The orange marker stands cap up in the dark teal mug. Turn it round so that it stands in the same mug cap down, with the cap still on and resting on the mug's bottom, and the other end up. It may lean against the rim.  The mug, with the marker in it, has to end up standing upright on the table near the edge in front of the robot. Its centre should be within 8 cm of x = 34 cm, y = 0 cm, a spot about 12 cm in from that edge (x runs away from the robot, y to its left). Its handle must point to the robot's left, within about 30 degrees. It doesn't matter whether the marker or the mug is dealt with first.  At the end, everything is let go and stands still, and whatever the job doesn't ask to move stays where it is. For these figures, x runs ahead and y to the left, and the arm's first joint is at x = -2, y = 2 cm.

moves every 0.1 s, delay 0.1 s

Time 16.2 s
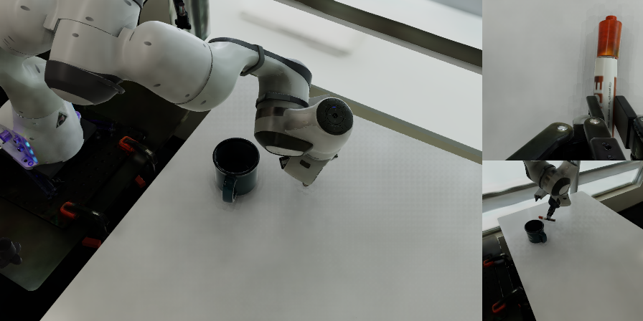C554 R533794460494593535597497525016e438661431

R447422487475502497490
R435434483474503497490
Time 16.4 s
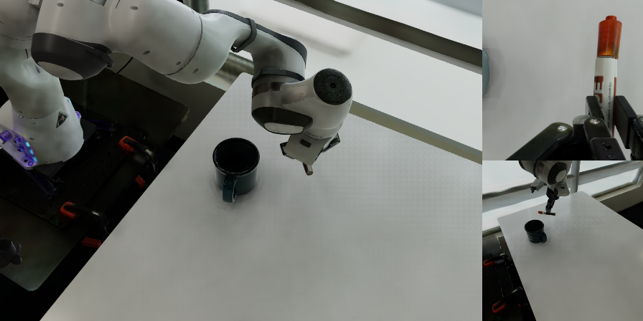C554 R532784459496596529597497526016e435654435

R425452480474503497490
R420465477475504497490
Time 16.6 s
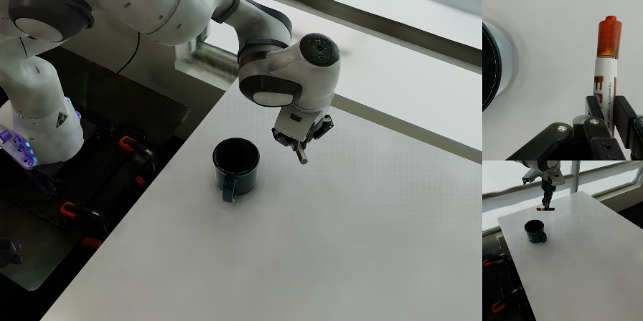C554 R524773457498599515596498527016e426641446

R419476475476504496490
R420482474476505496490
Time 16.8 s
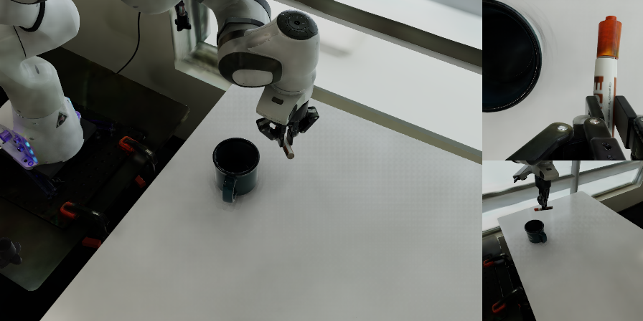C554 R516769455500600505596498527016e418634456

R428487475478504496490
R435490475480503497490
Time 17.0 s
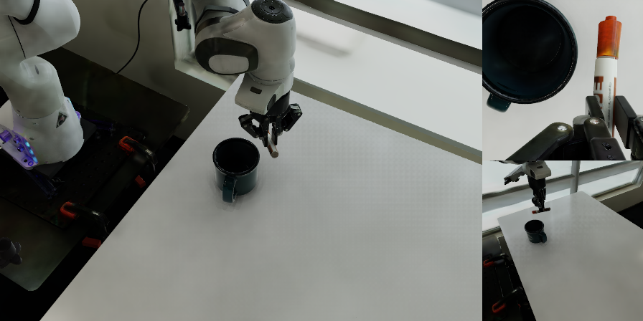C554 R510767454502600498597498526016e413630464

R452493480486502498490
R467496485490502499490
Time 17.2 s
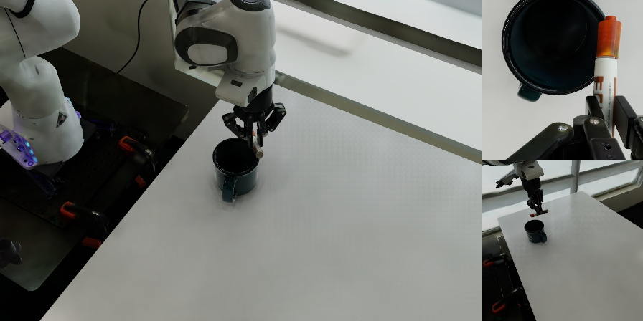C554 R501766451504599488597499525016e407627476

R479498491494501499490
R486500495497501499490
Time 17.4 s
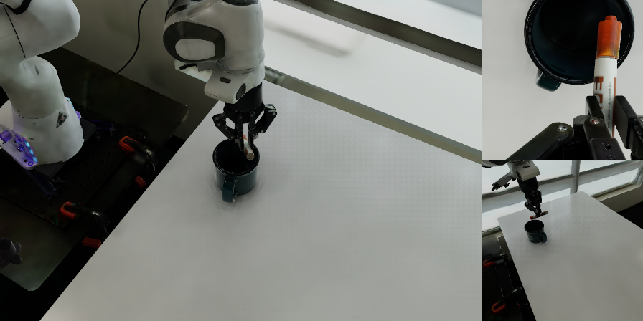C554 R499765449504599485597500525016e405627480

R489502497
R490502498
